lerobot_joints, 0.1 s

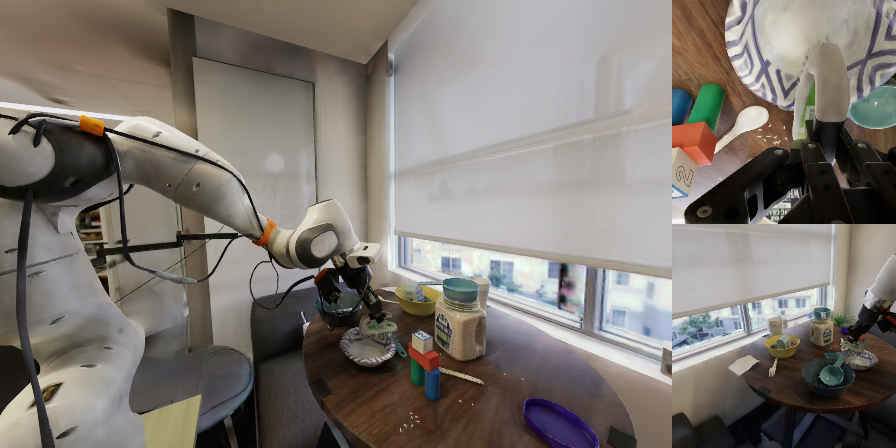R joints 5 -13 -4 -139 -15 150 26, 560 1 107, 42 -10 -90, 22 98 0, 15. Camera 216 -457 403, 43 90 -7, 90 -44 -2
{"j1.pos": 4.9, "j2.pos": -12.8, "j3.pos": -3.6, "j4.pos": -138.7, "j5.pos": -15.3, "j6.pos": 149.8, "j7.pos": 26.4, "grip.pos": 17}

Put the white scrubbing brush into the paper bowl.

{"j1.pos": 6.7, "j2.pos": -16.4, "j3.pos": -5.2, "j4.pos": -142.3, "j5.pos": -12.7, "j6.pos": 150.7, "j7.pos": 19.6, "grip.pos": 0}
